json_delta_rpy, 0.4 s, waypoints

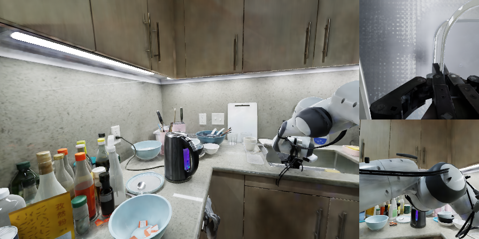R 441 -636 -110, 12 -18 -98, 55 -81 22, 4. Camera 169 468 426, 80 -59 -15, -60 -80 -4

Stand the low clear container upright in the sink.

{"arm": {"position": {"x": -1.7, "y": 3.0, "z": -1.0}, "rotation": {"roll": 0.5, "pitch": 0.2, "yaw": 0.5}, "grip": 0.34}}
